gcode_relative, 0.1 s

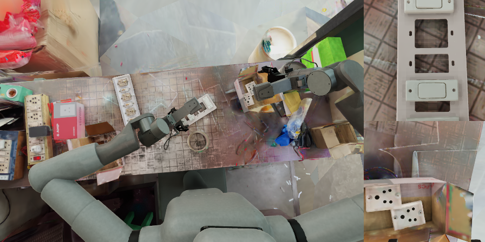R 464 -255 181, 25 25 -94, 93 21 30, 70. L 361 58 51, 20 -38 -90, -87 -49 1, 70. Camera 266 72 927, 10 -2 -100, -7 -100 1

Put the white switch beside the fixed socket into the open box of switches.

T1 G91 G1 X0.0 Y0.0 Z0.0 A0.0 B0.0 C0.0 S70.2
T2 G91 G1 X-0.2 Y0.2 Z-3.4 A0.1 B0.1 C0.0 S70.2
